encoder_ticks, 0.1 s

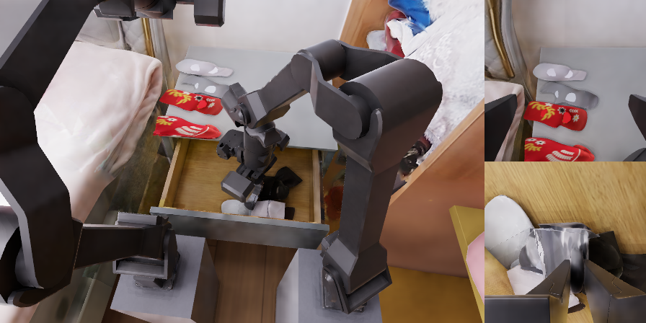R joints 35 108 51 -32 0 -27, 237 4 284, 2 0 -100, 88 -47 2, 7. L joints 0 70 74 -45 0 0, 349 160 611, 75 -1 -66, -1 -100 0, 86. Camera -108 0 879, 55 6 -84, 11 -99 0
2447,3275,2627,1684,2054,1743,7,2050,2842,2886,1534,2053,2051,86

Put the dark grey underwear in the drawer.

2451,3278,2624,1683,2055,1747,0,2050,2842,2886,1534,2053,2051,86
